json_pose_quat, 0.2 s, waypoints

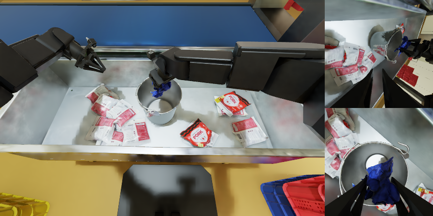R 601 40 249, 25 20 -95, 63 -78 0, 55. L 642 304 290, -14 -69 -71, -13 -70 70, 20. Base. Camera 217 25 682, 50 1 -87, 1 -100 -1
{"right": {"position": [0.601, 0.040, 0.249], "rotation": [0.055, -0.931, -0.329, -0.152], "gripper": 0.055}, "left": {"position": [0.642, 0.304, 0.290], "rotation": [0.376, 0.922, -0.086, -0.041], "gripper": 0.020}, "base": [0.000, 0.000, 0.000]}

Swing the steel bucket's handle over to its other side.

{"right": {"position": [0.591, 0.044, 0.229], "rotation": [0.053, -0.931, -0.332, -0.143], "gripper": 0.016}, "left": {"rotation": [0.376, 0.922, -0.087, -0.042]}}
